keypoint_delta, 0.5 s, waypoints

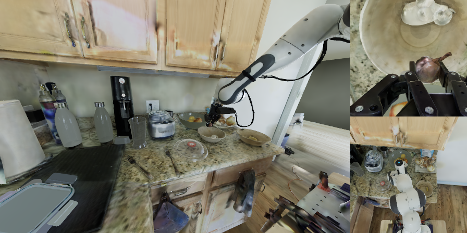R 279 287 702, -10 98 17, -93 -3 -37, 37. Camera 392, 1 31 95, 100 -4 0

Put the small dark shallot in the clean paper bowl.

R488556502470500482539503506
